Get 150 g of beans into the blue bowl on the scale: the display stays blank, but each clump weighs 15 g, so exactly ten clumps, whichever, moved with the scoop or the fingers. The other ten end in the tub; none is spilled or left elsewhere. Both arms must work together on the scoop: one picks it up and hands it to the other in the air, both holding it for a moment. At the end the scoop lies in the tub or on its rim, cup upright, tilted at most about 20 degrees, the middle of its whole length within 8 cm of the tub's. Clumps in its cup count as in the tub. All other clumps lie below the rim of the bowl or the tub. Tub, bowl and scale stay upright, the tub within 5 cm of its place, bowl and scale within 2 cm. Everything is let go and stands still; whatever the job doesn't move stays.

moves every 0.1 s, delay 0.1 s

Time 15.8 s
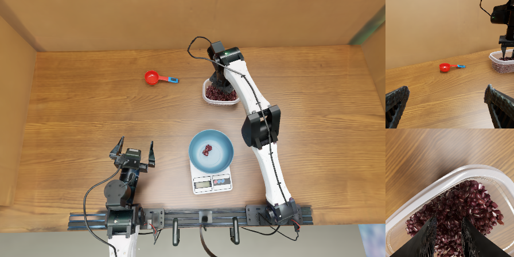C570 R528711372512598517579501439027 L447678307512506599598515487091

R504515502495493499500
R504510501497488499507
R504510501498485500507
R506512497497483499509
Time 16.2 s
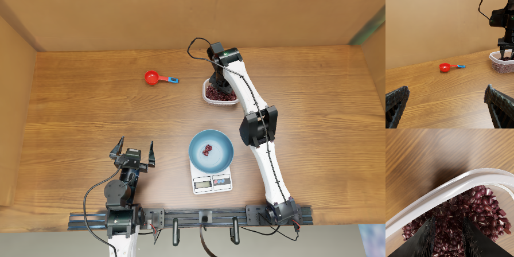C570 R528714372511598516583500444031 L447678307512506599598515487091

R508514495497482499506
R509516495496482498508
R510518494496482498506
R511520493495483498508
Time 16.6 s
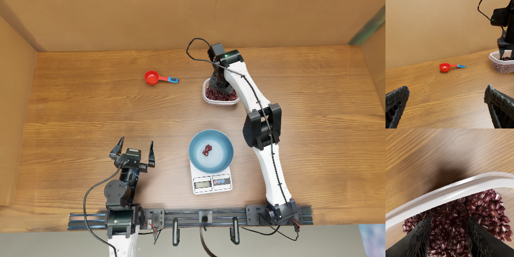C570 R526714372507598520591502459042 L447678307512506599598515487091

R513522493495483497506
R514524493495483497509
R515526493494483497506
R517527493494483496508
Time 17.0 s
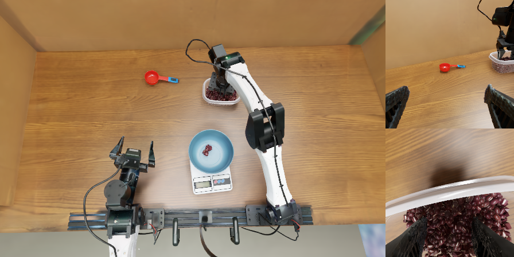C570 R525714371502598522597503476052 L447678307512506599598515487091

R518529493494483496506
R519530493494483496509
R520531494494483496506
R521531495494488495492
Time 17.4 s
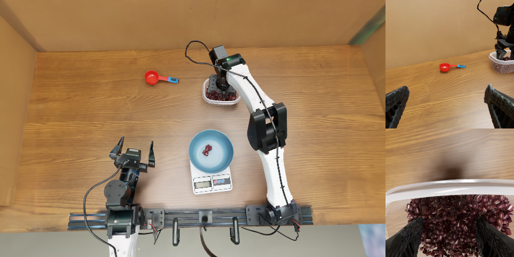C570 R524713370498597523600504494062 L447678307512506599598515487091

R522532496494493495492
R521531497494497496492
R519529498494499496492
R518527499494500496492
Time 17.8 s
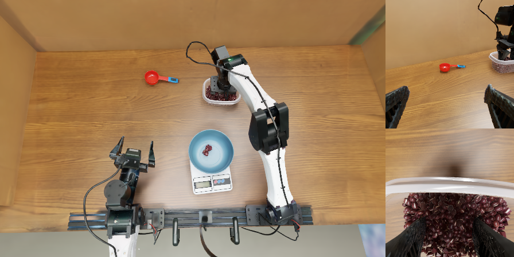C570 R525714370497597522600503502051 L447678307512506599598515487091

R516525500495500496492
R514523501495500497492
R513522502495500497492
R512522502495500497492
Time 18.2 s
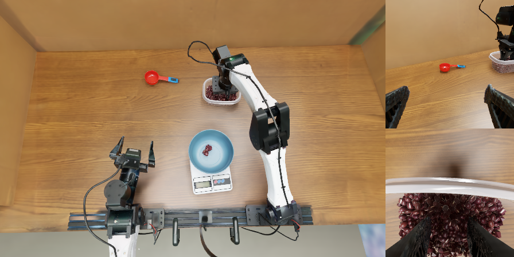C570 R527714370497598521600502502039 L447678307512506599598515487091

R511521502496500497492
R509521501497500497492
R509521501497500498492
R509522501497500498492
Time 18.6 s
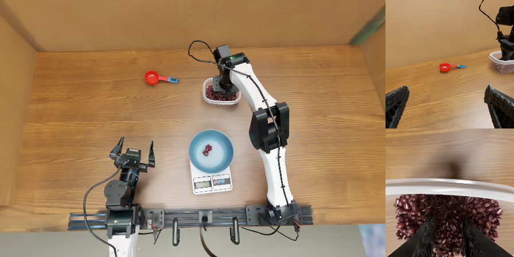C570 R527714370498598520600502502028 L447678307512506599598515487091

R508522500496500498492
R509522499496500497492
R509521499496500498492
R508521498496500498492
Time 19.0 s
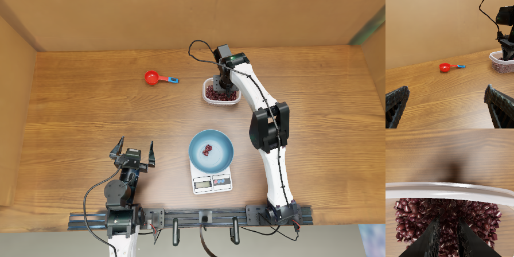C570 R527714371498598521600501502016 L447678307512506599598515487091

R507521498495500498494
R507521497495501498495
R507521497495500498495
R506521497495500498495
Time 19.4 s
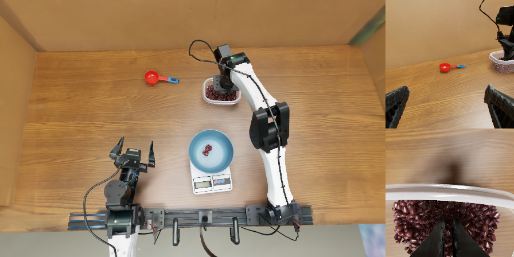C570 R528714371498598521600501502004 L447678307512506599598515487091

R506520497496500498500
R506518498496500498500
R506512499497500498500
R506508500498500499506
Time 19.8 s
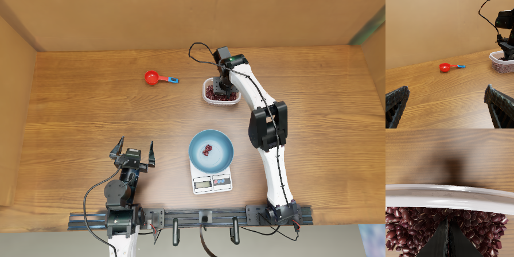C570 R528718370499598519600501502000 L447678307512506599598515487091

R506506500
R506504500
R506505500
R503501500499500499524
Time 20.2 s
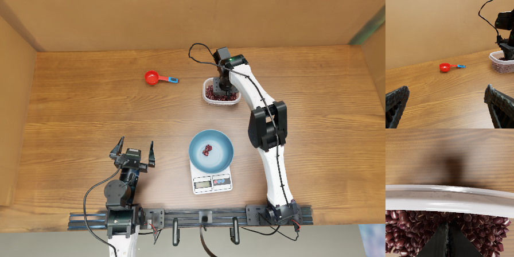C570 R528718370499598518600501502000 L447678307512506599598515487091

R500497499499500499524
R500486500500494499514
R500474503501487500500
R495473505503477501500
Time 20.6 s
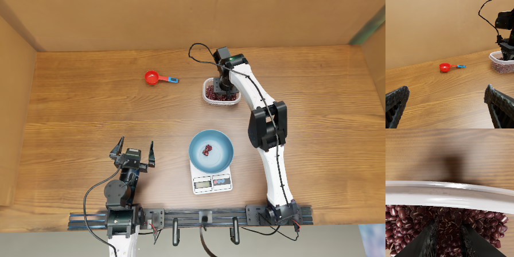C570 R528717369500599516600500504023 L447678307512506599598515487091

R489477508504469502500
R485486506503464502500
R483490506504462502500
R485501503502461502500
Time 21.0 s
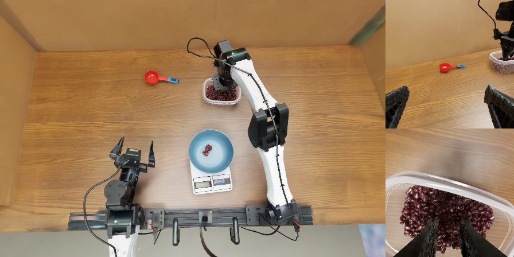C570 R526709371494598519595499531023 L447678307512506599598515487091

R486508501501460501500
R489513501501470502500
R493517500500481502500
R496516499500495502506
